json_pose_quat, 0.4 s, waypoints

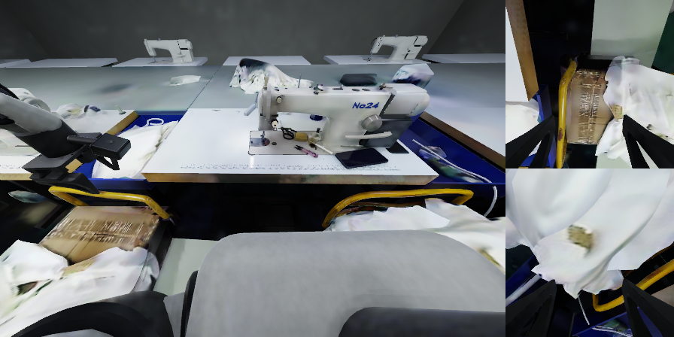R 138 -541 382, 0 -13 -99, 76 65 -9, 68. L 280 409 423, 1 -1 -100, -100 -1 -1, 69. Base. Camera 63 59 675, 69 0 -73, -2 -100 -1
{"right": {"position": [0.138, -0.541, 0.382], "rotation": [0.025, 0.416, 0.907, -0.060], "gripper": 0.068}, "left": {"position": [0.280, 0.409, 0.423], "rotation": [0.000, -0.710, 0.704, -0.005], "gripper": 0.069}, "base": [0.000, 0.000, 0.000]}

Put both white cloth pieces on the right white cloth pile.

{"right": {"position": [0.136, -0.540, 0.382], "gripper": 0.070}, "left": {"gripper": 0.070}}
